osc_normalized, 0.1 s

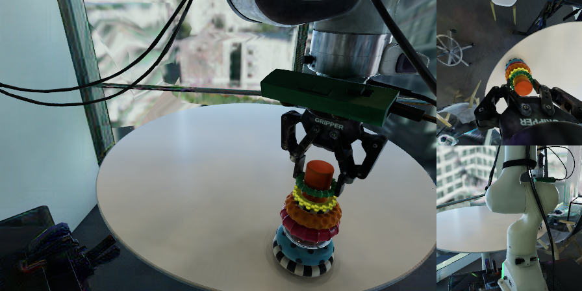R 533 -253 166, -2 0 -100, -15 99 1, 63. Camera 191 -426 417, 56 68 -47, 77 -63 0

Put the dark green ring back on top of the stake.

[0.000, 0.001, -0.003, 0.000, 0.000, 0.000, 0.49]
